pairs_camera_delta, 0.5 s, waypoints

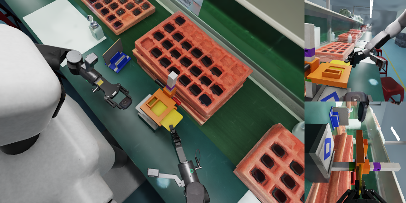R 76 103 690, -28 -90 33, 1 -35 -94, 3. L -118 -1 711, 78 62 -5, -59 70 -40, 52. Camera 851, 0 -34 -94

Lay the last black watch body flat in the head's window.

R: position x=+0 y=+0 z=+0 grip=-3 | L: position x=+93 y=+1 z=-57 rotation rx=+4.5 ry=+2.9 rz=+8.1 grip=-41
